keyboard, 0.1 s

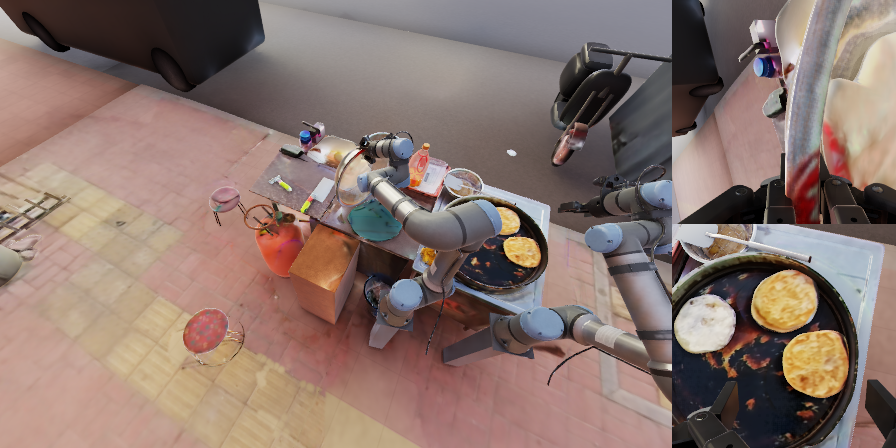R 897 789 593, 9 88 46, 98 1 -20, 87. L 118 835 1004, -47 58 66, 34 81 -47, 16. Camera 1224, 0 83 56, 100 0 0

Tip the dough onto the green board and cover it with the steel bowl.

L> d12 r1 s17 i3 j2 x16
